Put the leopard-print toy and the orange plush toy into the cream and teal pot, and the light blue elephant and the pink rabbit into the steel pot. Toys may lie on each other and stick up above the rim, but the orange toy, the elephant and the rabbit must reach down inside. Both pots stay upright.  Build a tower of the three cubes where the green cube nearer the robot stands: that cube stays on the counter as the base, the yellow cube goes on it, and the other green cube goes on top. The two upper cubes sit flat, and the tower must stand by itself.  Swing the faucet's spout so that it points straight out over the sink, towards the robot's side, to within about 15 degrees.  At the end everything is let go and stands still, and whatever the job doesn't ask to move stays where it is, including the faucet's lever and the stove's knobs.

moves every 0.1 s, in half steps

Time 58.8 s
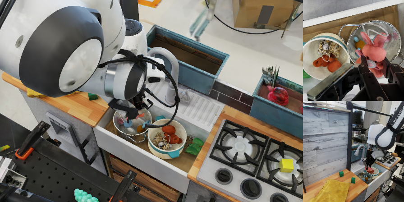C556 R484728392500600500427500568028e458572326

R501602534
R498596537
R495590540
R493586540
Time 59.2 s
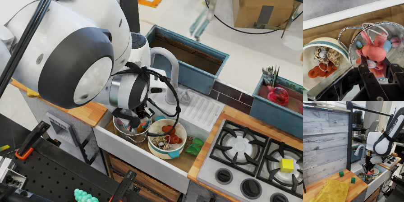C556 R485739391499600498427501569028e460582329

R493580540505496497490
R493576540505496497490
R494558538505496497490
R494542538505496497490
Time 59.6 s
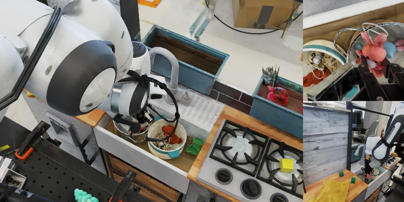C556 R485747392499600498427501569028e460589331

R494530536505496497490
R493522535505496497490
R493520534503496497490
R491520533
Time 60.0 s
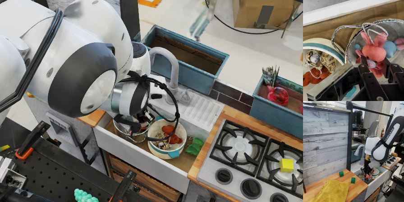C556 R485747393499600499427501569028e460590331

R491520527
R494516519
R499510510
R503504503
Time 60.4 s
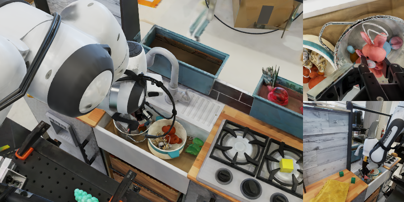C556 R484750397501600500426501567027e459593333

R505500497
R504500495
R502500494
R500500494
R499500496
R499500496
R499500496
R499500496
R499500496
R497500495
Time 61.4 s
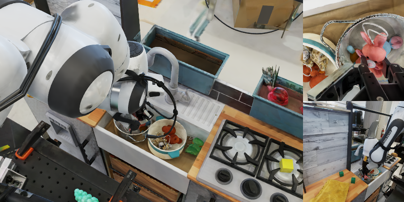C556 R485750397501600500426501568027e459594333

R497500497
R497500497
R497500497
R497500497
R497500497
R497500497499498502526
R497500497499498502526
R497500497499498502526
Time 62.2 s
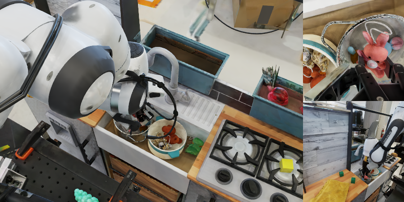C556 R485750396500600499427501568040e459594332

R496498501499498502517
R498494508502498501509
R499492510
R500492506
